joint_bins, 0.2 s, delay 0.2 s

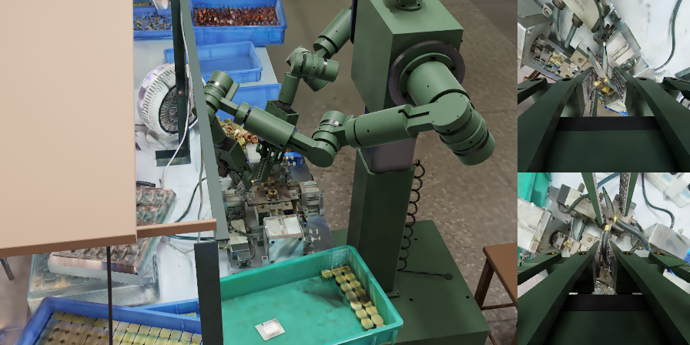R joints 150 -123 23 68 32 -103 -125, 383 65 177, 28 14 -95, 45 -89 0, 10. L joints -142 -122 99 -53 -14 117 -82, 443 85 174, -30 -30 -91, 71 -71 0, 31. Camera 616 1510 1346, -12 -77 -62, -99 15 0

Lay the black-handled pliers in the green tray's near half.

128 128 128 128 128 128 128 0 127 128 129 130 127 128 129 13
